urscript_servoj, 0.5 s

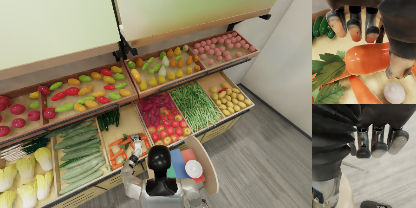R joints 0 -12 -14 47 -4 -1 -5, -48 -278 147, 27 54 -80, -2 83 56, 72, tips -17 -65 142, -16 -158 135, 5 -90 98, 16 -92 90, 31 -99 81. L joints -66 38 -33 18 60 41 -37, 379 195 343, -6 7 -100, 94 34 -3, 43, tips -17 80 138, -18 137 134, -3 95 93, 11 100 86, 25 101 78. Camera -73 7 1411, 63 1 -78, -3 -100 -3
servoj([0.0016, -0.2158, -0.2427, 0.8271, -0.0672, -0.0229, -0.0955]) # right
rq_move(0) # right
set_thumb([-0.017, -0.065, 0.142]) # right
set_index([-0.016, -0.158, 0.135]) # right
set_middle([0.005, -0.090, 0.098]) # right
set_ring([0.016, -0.092, 0.090]) # right
set_little([0.031, -0.099, 0.081]) # right
servoj([-1.1516, 0.6631, -0.5791, 0.3136, 1.0501, 0.7187, -0.6386]) # left
rq_move(105) # left
set_thumb([-0.017, 0.080, 0.138]) # left
set_index([-0.018, 0.137, 0.134]) # left
set_middle([-0.003, 0.095, 0.093]) # left
set_ring([0.011, 0.100, 0.086]) # left
set_little([0.025, 0.101, 0.078]) # left

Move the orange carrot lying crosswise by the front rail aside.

servoj([-1.1507, 0.6698, -0.5768, 0.3063, 1.0622, 0.7268, -0.6382]) # left
rq_move(255) # left
set_thumb([-0.018, 0.080, 0.138]) # left
